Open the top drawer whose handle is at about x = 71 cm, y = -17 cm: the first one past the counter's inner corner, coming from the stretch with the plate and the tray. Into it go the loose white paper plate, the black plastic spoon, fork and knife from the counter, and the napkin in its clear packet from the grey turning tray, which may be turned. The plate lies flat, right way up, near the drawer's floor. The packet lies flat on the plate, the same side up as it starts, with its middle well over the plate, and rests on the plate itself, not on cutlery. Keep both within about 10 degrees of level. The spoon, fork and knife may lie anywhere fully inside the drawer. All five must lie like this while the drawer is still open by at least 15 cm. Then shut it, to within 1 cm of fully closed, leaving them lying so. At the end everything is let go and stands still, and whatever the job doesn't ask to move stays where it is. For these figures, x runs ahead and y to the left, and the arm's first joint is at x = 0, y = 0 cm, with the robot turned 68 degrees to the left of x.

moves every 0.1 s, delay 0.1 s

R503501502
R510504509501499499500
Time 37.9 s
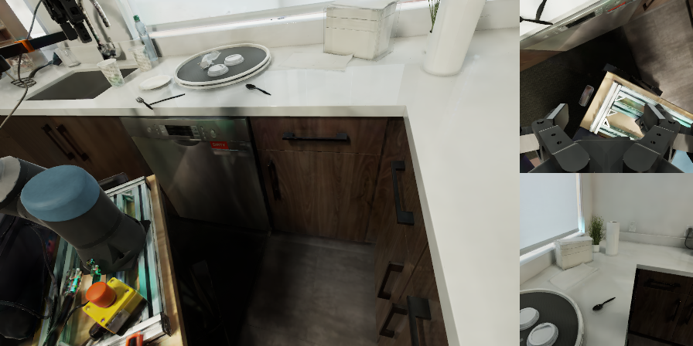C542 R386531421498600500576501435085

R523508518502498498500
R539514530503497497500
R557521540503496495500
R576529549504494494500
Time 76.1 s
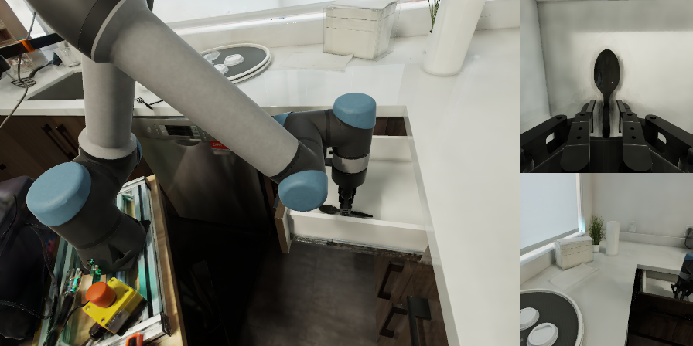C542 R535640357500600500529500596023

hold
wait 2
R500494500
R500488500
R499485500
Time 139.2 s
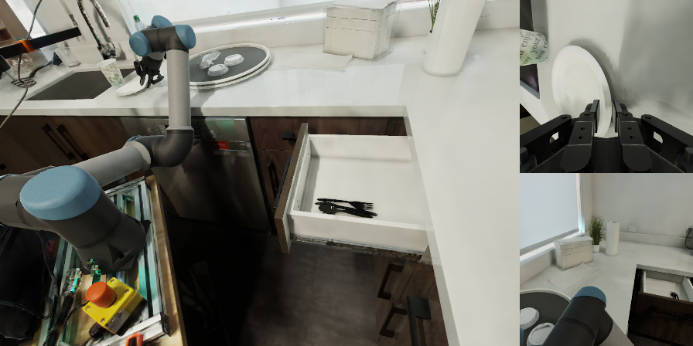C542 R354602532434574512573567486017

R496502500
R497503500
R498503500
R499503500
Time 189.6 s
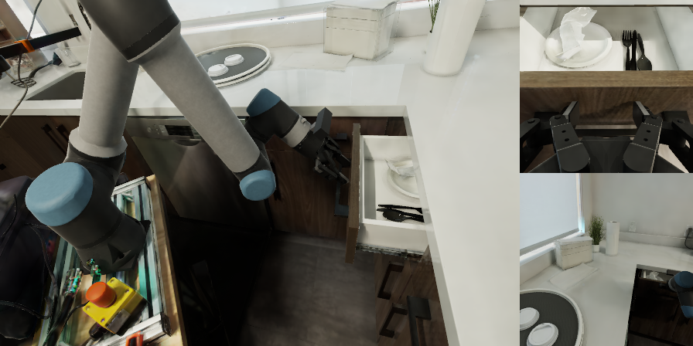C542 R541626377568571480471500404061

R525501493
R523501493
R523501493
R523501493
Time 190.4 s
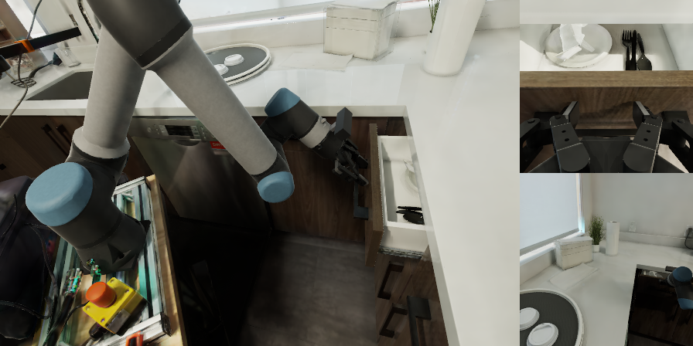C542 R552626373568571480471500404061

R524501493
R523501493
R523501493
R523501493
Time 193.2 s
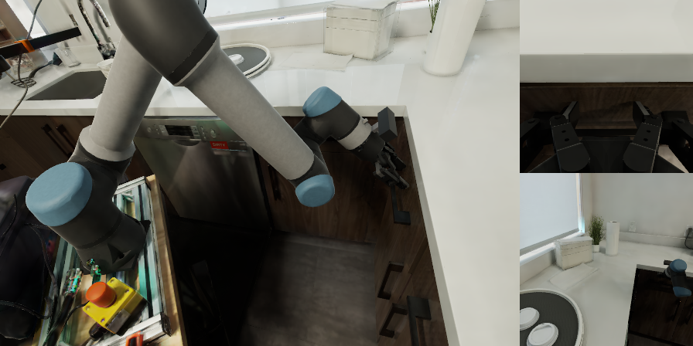C542 R573626367567571480471500404061

R505501498
R505501498
R504501499
R503501499
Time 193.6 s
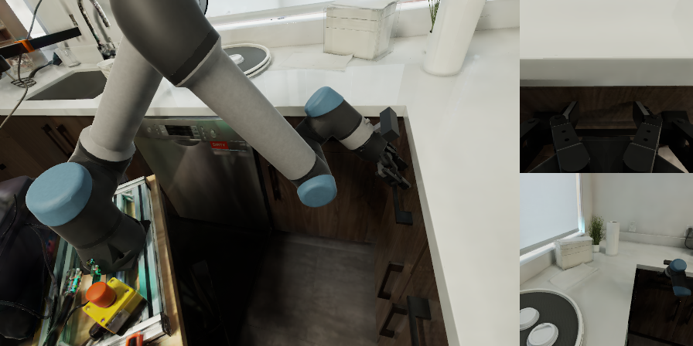C542 R574626367567571480471500404061

R502501499
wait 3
R495499501
R489498503
R486497504
R483492505500500500524
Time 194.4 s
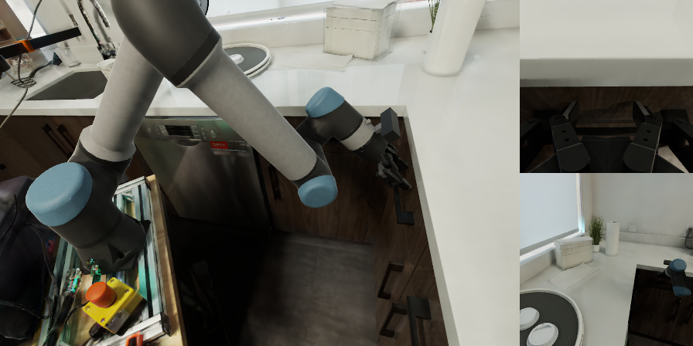C542 R574626367567571480471500404061

R482489507500499499524
R480486508500499499524
R480484508500499499524
R479483509500500499516
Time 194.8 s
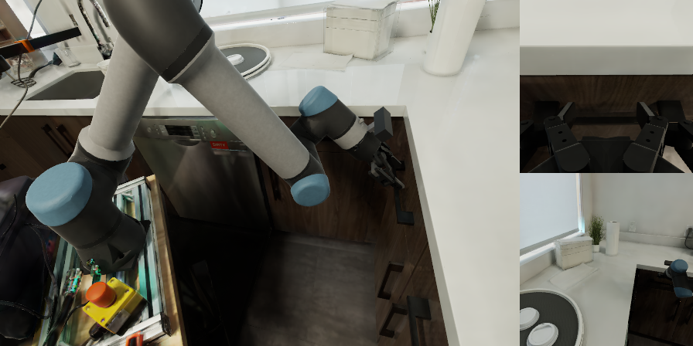C542 R570625367567571480471500404076

R483485507
R484484507
R484483507
R483481508
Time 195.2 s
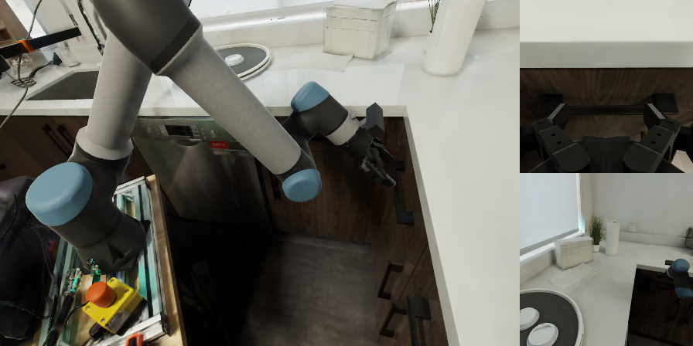C542 R566622368567571480471500404085

R482480508
R481479508
R481479508
R485483507
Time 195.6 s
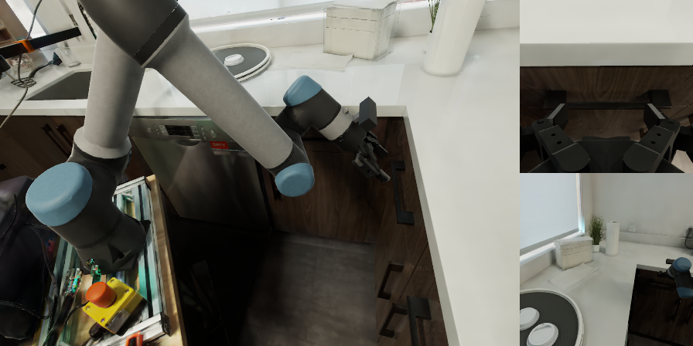C542 R562619370567571480471500404085

R489487506
R493491504
R495494504
R497496503
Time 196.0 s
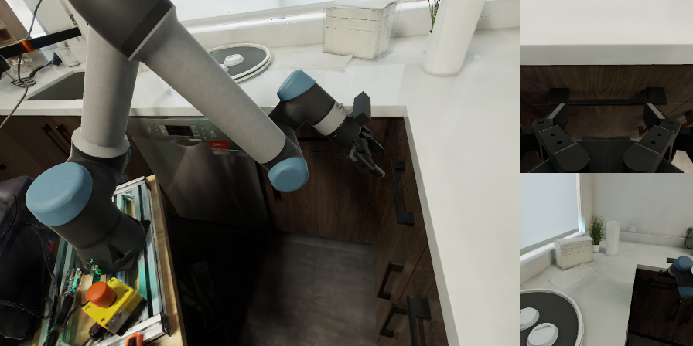C542 R560616371567571480471500404085

R499498502
hold
hold
hold
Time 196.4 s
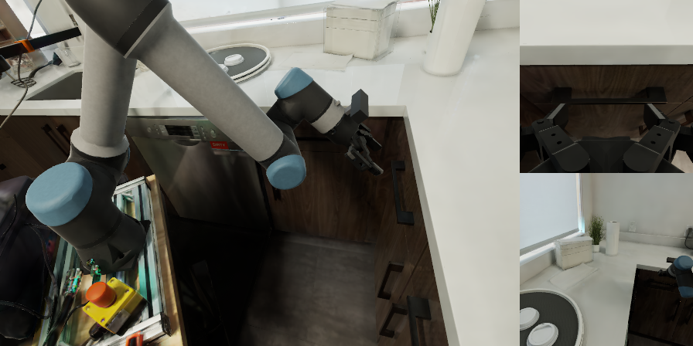C542 R559615371568571480471500404085

hold
hold
hold
hold
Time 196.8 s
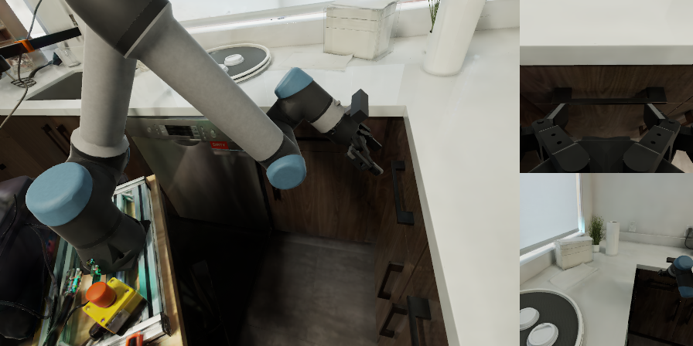C542 R559614371568571480471500404085

hold
hold
hold
hold
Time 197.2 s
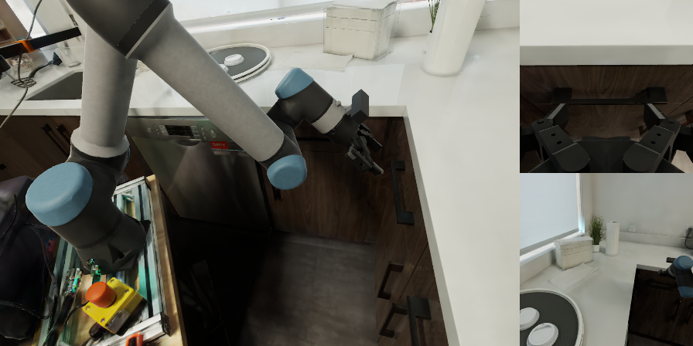C542 R559615371568571480471500404085

hold
hold
hold
hold
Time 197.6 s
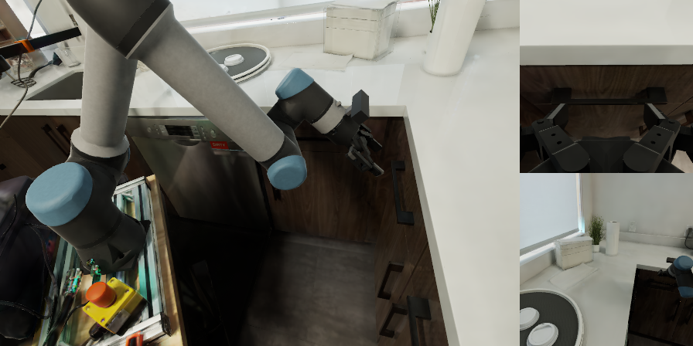C542 R559615371568571480471500404085

done
